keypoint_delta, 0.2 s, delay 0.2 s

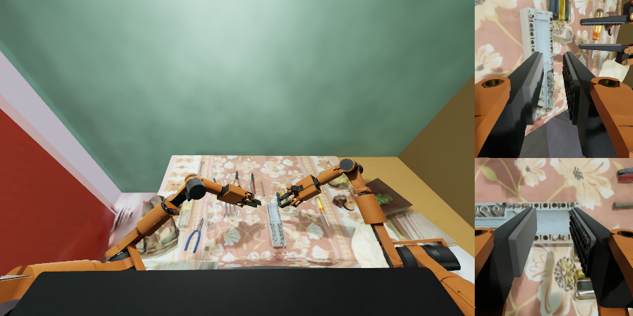R 214 693 418, -60 80 0, 0 0 100, 29. L 85 657 390, 75 65 10, 65 -76 0, 16. Base. Camera 791, 0 69 73, 100 0 0

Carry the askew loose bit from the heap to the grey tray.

R503500504498496488492496497 L498496500503496502498503497 B500500500
